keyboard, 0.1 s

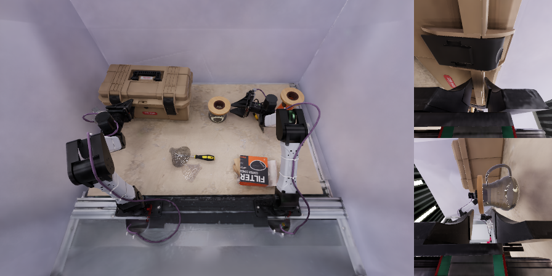R 143 756 601, -95 1 31, 0 100 -3, 45. L -367 685 566, -3 13 99, 0 -99 13, 26. Camera 854, 0 88 48, 100 -1 0

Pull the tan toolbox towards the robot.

R> d2 s4 k2 e1 l1 L> a1 f1 s15 q1 x26
